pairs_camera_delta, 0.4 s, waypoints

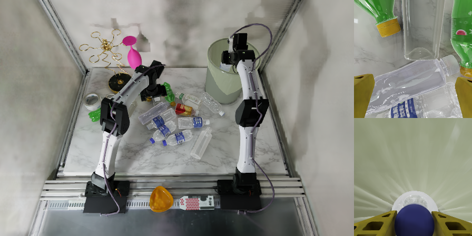R 277 -324 1043, -1 -28 96, 100 -2 1, 31. L -122 -111 1061, 2 32 95, 97 -22 5, 82. Camera 965, 1 -50 -87

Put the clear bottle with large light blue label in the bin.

R: position x=+3 y=+12 z=+31 rotation rx=-3.5 ry=-0.6 rz=+0.1 grip=-7 | L: position x=-5 y=-8 z=-5 rotation rx=+4.1 ry=-2.4 rz=+3.1 grip=+1
